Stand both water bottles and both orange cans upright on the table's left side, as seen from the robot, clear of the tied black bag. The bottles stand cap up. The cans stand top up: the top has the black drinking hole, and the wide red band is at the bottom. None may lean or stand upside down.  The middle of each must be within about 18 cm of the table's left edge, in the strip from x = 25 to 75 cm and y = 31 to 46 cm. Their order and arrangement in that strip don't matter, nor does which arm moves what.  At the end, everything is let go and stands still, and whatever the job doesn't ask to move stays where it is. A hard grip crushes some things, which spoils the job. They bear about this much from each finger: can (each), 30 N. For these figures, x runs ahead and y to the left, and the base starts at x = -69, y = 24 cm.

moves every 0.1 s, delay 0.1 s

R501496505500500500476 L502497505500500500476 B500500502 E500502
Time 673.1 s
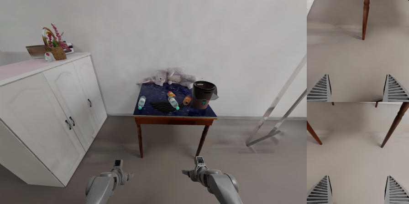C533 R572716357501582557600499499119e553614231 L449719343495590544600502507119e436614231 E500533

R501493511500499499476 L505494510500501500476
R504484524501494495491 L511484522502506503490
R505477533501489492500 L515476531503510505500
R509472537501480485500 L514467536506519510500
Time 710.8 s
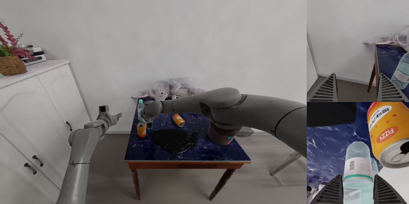C533 R484656424491575566401499488069e558558314 L435633409490551585598489518092e432607256 E500533

R502506498
R502504499
R503503499
R503503499
R502502499
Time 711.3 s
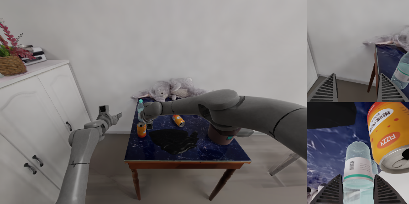C533 R484657424492575566401499488069e557559313 L435633409490551585598489518092e432607256 E500533

R501502499
hold
hold
hold
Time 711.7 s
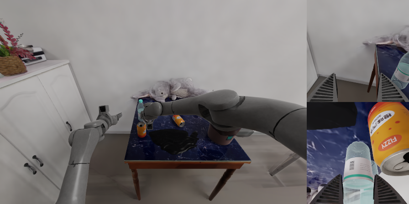C533 R484657423492575566401500488069e557559313 L435633409490551585598489518092e432607256 E500533

hold
R501500500500500500525
R501499500500500500525
R500499500500500500515
R500498500
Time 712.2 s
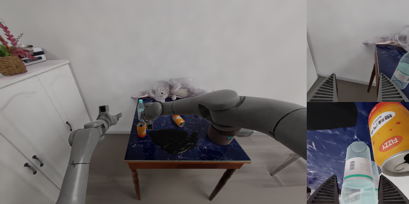C533 R484658423492575565401500488092e558559313 L435633409490551585598489518092e432607256 E500533

R500495498
R500492496
R502484491
R502477486
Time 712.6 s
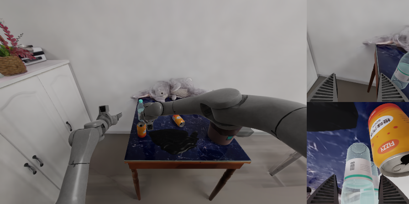C533 R485656420492575565401501487092e561557314 L435633409490551585598489518092e432607256 E500533

R503469482
R504465479
R519471481498498501500
R534477483495494501500
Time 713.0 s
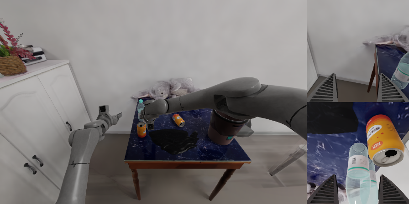C533 R488645411491576564401500486092e574548316 L435633409490551585598489518092e432607256 E500533

R554488492494492499500
R566497499494491498500
R570503505498493498500
R570506509501495499500e548498478
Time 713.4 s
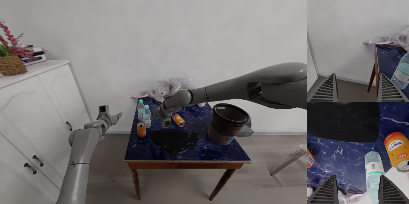C533 R512645407485581557404501473092e594541312 L435633409490551585598489518092e432607256 E500533

R567510509504497499500e543506475
R568515508506498498500
R564517507505499498500
R562515509505500499500
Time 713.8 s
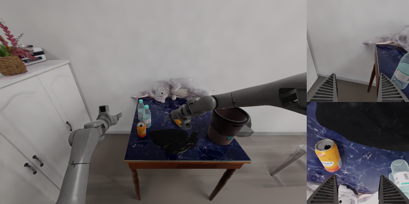C533 R539650410485577562405507468092e608542303 L435633409490551585598489518092e432607256 E500533

R552513509503501500500
R544511506
R529506505
R519504503
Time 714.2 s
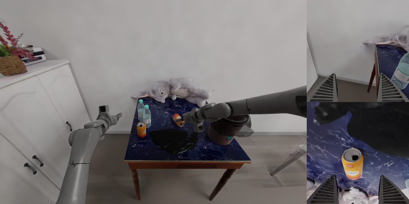C533 R556655413486576564405508469092e615543297 L435633409490551585598489518092e432607256 E500533

R508502502
R503501500
hold
hold
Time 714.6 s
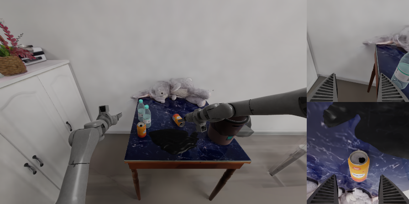C533 R559655413486575564405508469092e615544296 L435633409490551585598489518092e432607256 E500533

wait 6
R498504504
R497509507
R495518516501499500500
R492524523
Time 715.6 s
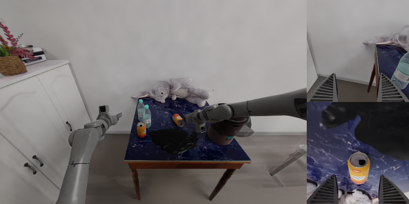C533 R558659416485575564405508469092e611547298 L435633409490551585598489518092e432607256 E500533

R490530527
R488532530
R488527524499499500495
R490522517499499500495
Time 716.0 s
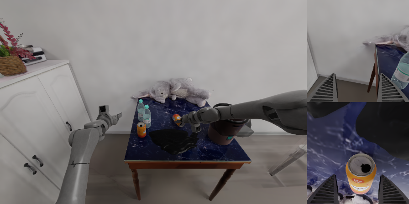C533 R556671427485575564406509468090e601556304 L435633409490551585598489518092e432607256 E500533

R493513511500500500492
R495508506500501501492
R497503503500501501492
R498500502500500501492
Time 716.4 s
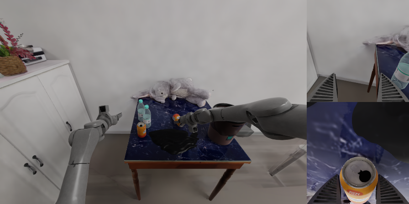C533 R554675430485575564406509468078e594562305 L435633409490551585598489518092e432607256 E500533

R498498501500500501492
R499498501500501500492
R499498502500501500492
R499498502500500500495
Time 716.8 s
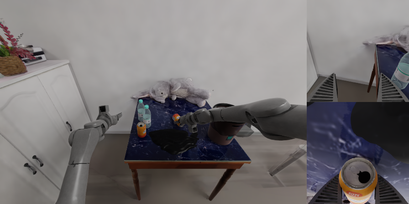C533 R554675430485575564406508468075e593562305 L435633409490551585598489518092e432607256 E500533

R500498501500500500495
R500498501500500500506
R500495501
R500491501
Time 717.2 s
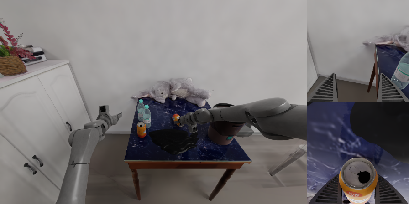C533 R554675430484575564406508467075e594561306 L435633409490551585598489518092e432607256 E500533

R501484501
R501479502
R502480502
R502484501
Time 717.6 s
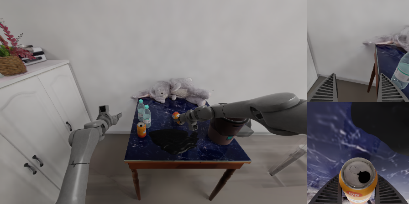C533 R553668430484575564406508467075e596557306 L435633409490551585598489518092e432607256 E500533

R502492500
R503497500
R503500500
R502501500
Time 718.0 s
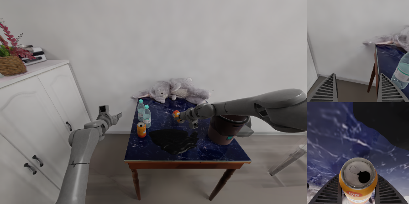C533 R554666430484575564406508467075e598555306 L435633409490551585598489518092e432607256 E500533

hold
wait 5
R497497497500501501500
R494494494
R486487487496506505500
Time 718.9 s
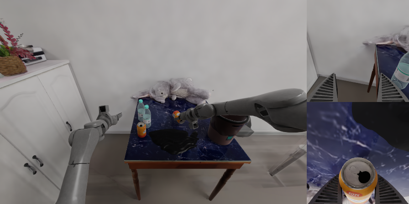C533 R552666429485576564406508468075e599554306 L435633409490551585598489518092e432607256 E500533

R479482481493511509500
R473481476489517513500
R471484473486522516500
R469487472486523517500
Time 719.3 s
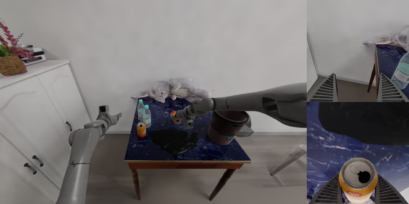C533 R540658420484582555401486493075e601551306 L435633409490551585598489518092e432607256 E500533

R470490472486524517500
R469494470485525518500
R467496469485525518500
R466497467485525519500
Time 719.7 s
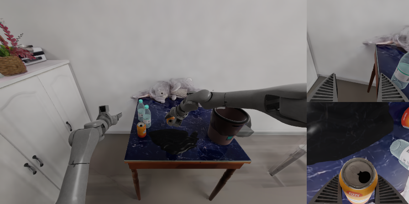C533 R524651410479588544413463533075e600552306 L435633409490551585598489518092e432607256 E500533

R465498467485525520500
R466500467484525520500
R466501466483524521500e497523492
R466503467482523521500e497526490
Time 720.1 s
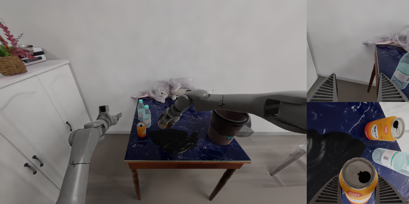C533 R507645401465587534446451568075e600558304 L435633409490551585598489518092e432607256 E500533

R468509465480522521500
R468509466479521522500
R468508469478520522500
R471511471476518522500
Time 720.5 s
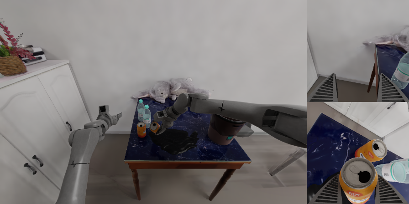C533 R494644391445580523486464592075e598567300 L435633409490551585598489518092e432607256 E500533

R471513473475517522500
R473518474477514518500
R474522475479511515500
R483524484487507509500
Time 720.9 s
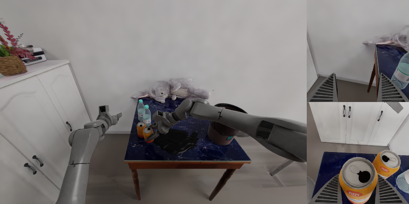C533 R484649384427568512512495599075e594576297 L435633409490551585598489518092e432607256 E500533

R492527491494503504500
R496519497
R498513498
R499508498
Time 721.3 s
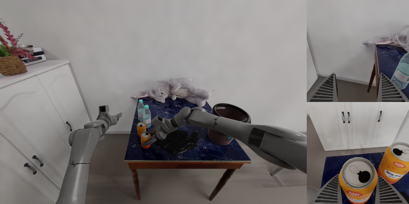C533 R482656383425565511515501599075e590580295 L435633409490551585598489518092e432607256 E500533

R500505498
R501503498
R501502499
R501502499
R501502499
R501502499
R501502499
R501502499
R501502499
R501501499
R501501499
R501502499
R502501500500500500519
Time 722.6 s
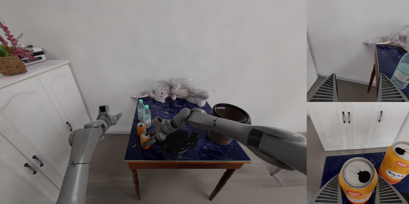C533 R481657382425565511515501599075e589581295 L435633409490551585598489518092e432607256 E500533

R502501500500500500519
R501499500500500500512
R501498500
R503494500
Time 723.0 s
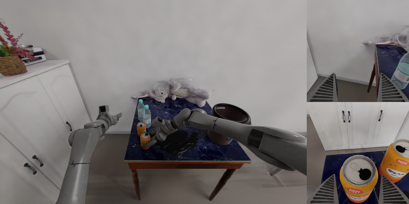C533 R482658382425565511515501599092e590581294 L435633409490551585598489518092e432607256 E500533

R505491500
R512481500
R518472501
R526464501
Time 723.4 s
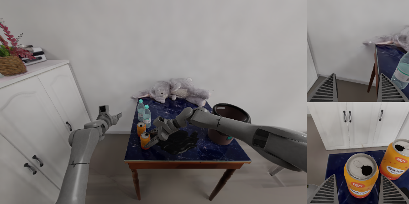C533 R487653380425566510514501599092e595579293 L435633409490551585598489518092e432607256 E500533

R530459500
R528463501
R523469502
R512481502
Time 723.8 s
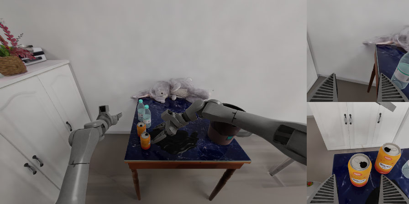C533 R497641379425566510514501599092e604574291 L435633409490551585598489518092e432607256 E500533

R503491503
R498495502
R498495502
R498495502
R498495502
R498495502
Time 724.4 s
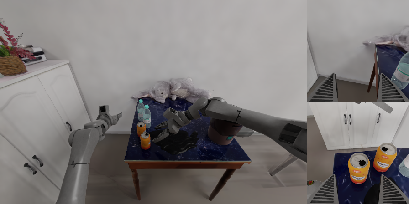C533 R498639379425566510515501599092e606572291 L435633409490551585598489518092e432607256 E500533

R498496501
R499498500
hold
hold
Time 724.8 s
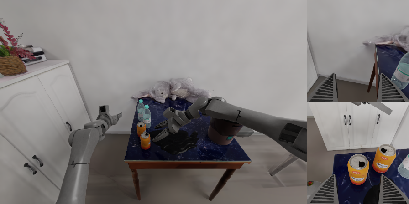C533 R498639380425565511515501599092e606572291 L435633409490551585598489518092e432607256 E500533

hold
hold
hold
hold
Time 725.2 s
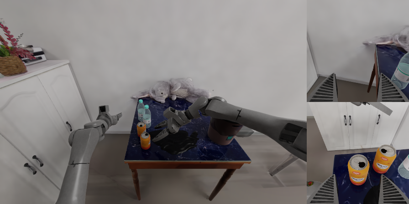C533 R498638379425565511515501599092e606572291 L435633409490551585598489518092e432607256 E500533

hold
hold
hold
hold
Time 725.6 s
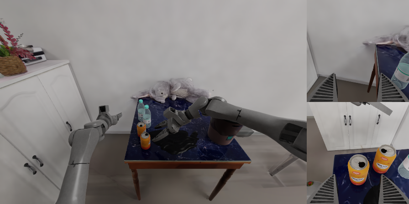C533 R498638379425565511515501599092e606572291 L435633409490551585598489518092e432607256 E500533

hold
hold
hold
hold
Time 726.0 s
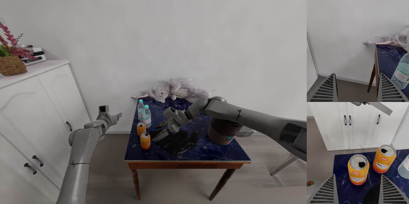C533 R498638379425565511515501599092e606572291 L435633409490551585598489518092e432607256 E500533

done
